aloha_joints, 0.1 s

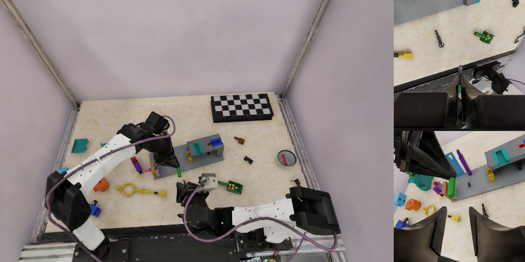R joints 83 73 29 24 66 46, 183 -16 179, 95 26 -16, 17 -87 -46, 41. L joints -37 99 89 -55 17 -49, 264 13 191, 12 -47 -87, 10 -87 48, 5. Camera -131 -43 983, 56 -3 -83, -6 -100 0
[-0.650, 1.724, 1.547, -0.966, 0.294, -0.851, 0.06, 1.449, 1.282, 0.512, 0.415, 1.158, 0.796, 0.45]

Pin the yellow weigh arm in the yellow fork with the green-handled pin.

[-0.643, 1.731, 1.554, -0.933, 0.310, -0.831, 0.00, 1.440, 1.288, 0.536, 0.428, 1.161, 0.785, 0.46]
